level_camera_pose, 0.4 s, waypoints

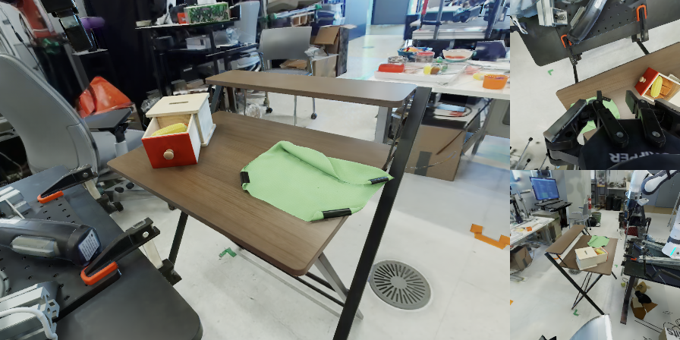R -232 22 396, 8 100 5, -47 0 88, 44. Camera 342, -5 52 85, 99 10 0
R442505349508600505453500588044

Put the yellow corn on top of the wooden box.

R442529388502600501458500591044
